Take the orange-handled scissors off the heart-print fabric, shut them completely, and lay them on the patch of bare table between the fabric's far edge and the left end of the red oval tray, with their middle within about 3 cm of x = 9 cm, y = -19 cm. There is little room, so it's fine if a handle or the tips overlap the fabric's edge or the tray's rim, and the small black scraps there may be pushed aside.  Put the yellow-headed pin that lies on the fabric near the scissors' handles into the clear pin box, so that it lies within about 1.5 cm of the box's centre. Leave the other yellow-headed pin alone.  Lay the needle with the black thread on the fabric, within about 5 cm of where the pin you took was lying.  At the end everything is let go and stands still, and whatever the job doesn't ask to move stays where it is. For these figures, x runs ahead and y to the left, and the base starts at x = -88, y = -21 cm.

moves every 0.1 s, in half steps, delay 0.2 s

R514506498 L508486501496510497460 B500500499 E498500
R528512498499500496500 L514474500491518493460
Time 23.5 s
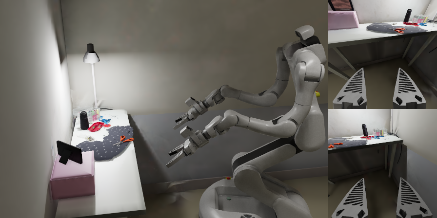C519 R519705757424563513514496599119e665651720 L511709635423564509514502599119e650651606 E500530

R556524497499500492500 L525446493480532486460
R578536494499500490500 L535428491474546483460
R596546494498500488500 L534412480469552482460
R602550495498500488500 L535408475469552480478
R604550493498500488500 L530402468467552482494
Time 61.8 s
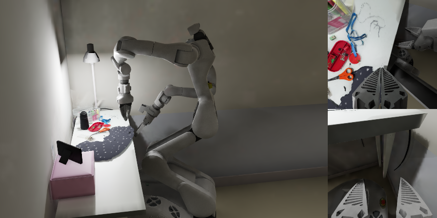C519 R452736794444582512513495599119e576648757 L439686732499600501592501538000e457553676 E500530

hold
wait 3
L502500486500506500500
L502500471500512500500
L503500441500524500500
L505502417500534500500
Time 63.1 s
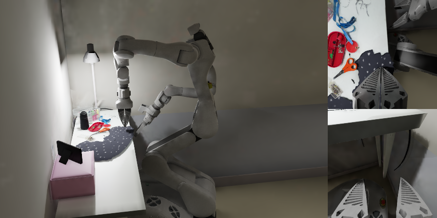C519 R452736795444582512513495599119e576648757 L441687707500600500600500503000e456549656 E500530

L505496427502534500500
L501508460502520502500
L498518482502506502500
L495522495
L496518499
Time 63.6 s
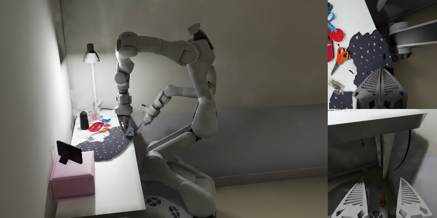C519 R452736794444582512513495599119e576648757 L442689688501600501597499476000e459544640 E500530

L494510501
L494506501
L494504501
L494502501
L494502501
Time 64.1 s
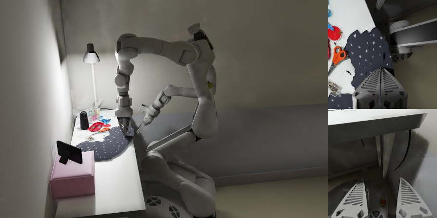C519 R452736794444582512513495599119e576648757 L442692687501600501597499476000e459546640 E500530

L494502501
L496502501
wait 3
L498500500500500500514
L498500500500500500514
L500500500500500500511
hold
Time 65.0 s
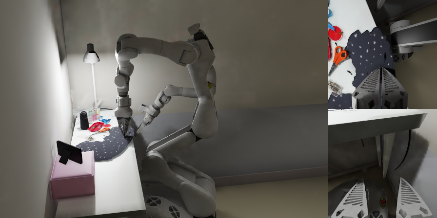C519 R452736794444582512513495599119e576648757 L441692688500600501597500476007e459546640 E500530

hold
hold
hold
L502484500500500500540
L502466498500500500540
L496436486500500500529
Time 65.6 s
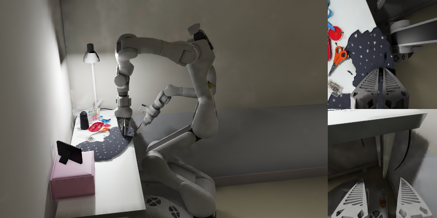C519 R452736794444582512513495599119e576648757 L442692688500600501597500476022e459545639 E500530

L493416477500500500511
L485408474500500502506
L485408476
L486430484e536466463
L489452491e524484471
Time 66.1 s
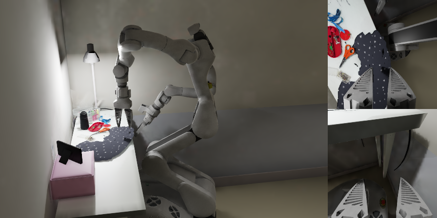C519 R452736795444582512513495599119e576648757 L442675683502600501597499475059e466535634 E500530

L497478492
L496490497
L496496497
L496496497
L498496496
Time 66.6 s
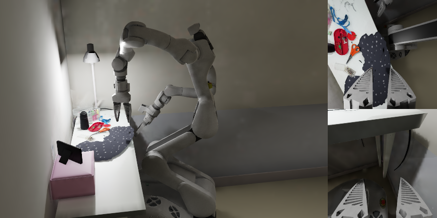C519 R452736795444582512513495599119e576648757 L441667682501600501597500475059e470531629 E500530

L498498498
hold
hold
hold
hold
hold
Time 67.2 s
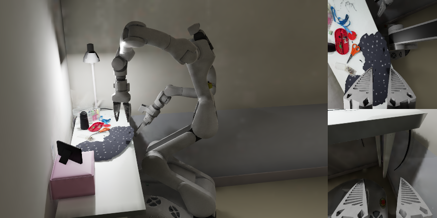C519 R452736795444582512513495599119e576648757 L440667681500600501597500475059e471531629 E500530

hold
hold
hold
hold
hold
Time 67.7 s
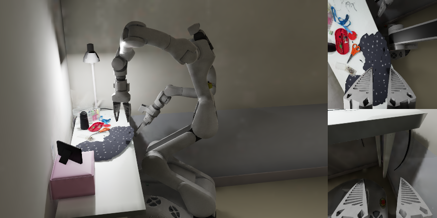C519 R452736795444582512513495599119e576648757 L440667682500600501597500475059e471531629 E500530

hold
hold
hold
hold
hold
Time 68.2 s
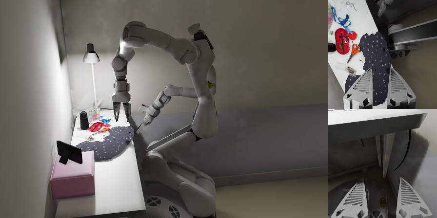C519 R452736795444582512513495599119e576648757 L440667682500600501597500475059e471531629 E500530

done
